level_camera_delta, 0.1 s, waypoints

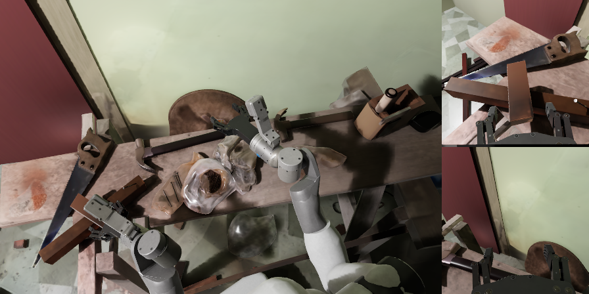R 11 795 532, -62 22 75, 78 5 63, 72. L -313 861 245, -72 54 44, 52 0 85, 71. Camera 989, 0 88 47, 100 0 0

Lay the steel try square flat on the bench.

R537506490496506512500 L500500500500500499501
